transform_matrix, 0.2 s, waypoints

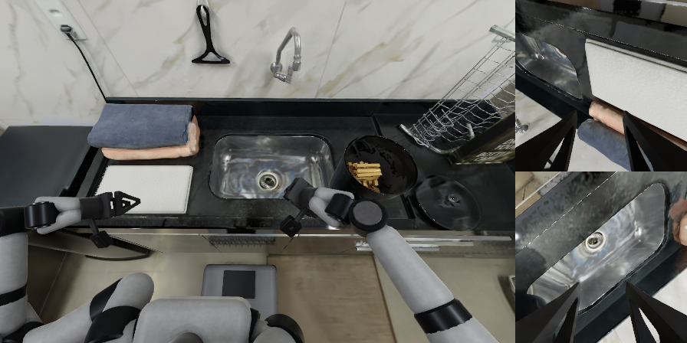R 366 -216 177, 43 28 -86, 42 78 47, 49. L 345 281 153, 43 -45 -78, 0 87 -50, 49. Base. Camera 132 -109 749, 48 0 -87, 1 -100 0
right matrix: -0.800 0.421 0.427 0.366 0.560 0.779 0.282 -0.216 -0.214 0.465 -0.859 0.177; gripper: 0.049
left matrix: -0.904 0.002 0.428 0.345 -0.211 0.867 -0.451 0.281 -0.372 -0.498 -0.783 0.153; gripper: 0.049
base: 0.000 0.000 0.000

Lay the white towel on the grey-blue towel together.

right matrix: -0.835 0.322 0.446 0.360 0.484 0.815 0.318 -0.199 -0.261 0.482 -0.837 0.167; gripper: 0.050
left matrix: -0.906 0.002 0.424 0.342 -0.214 0.861 -0.462 0.275 -0.366 -0.509 -0.779 0.144; gripper: 0.050
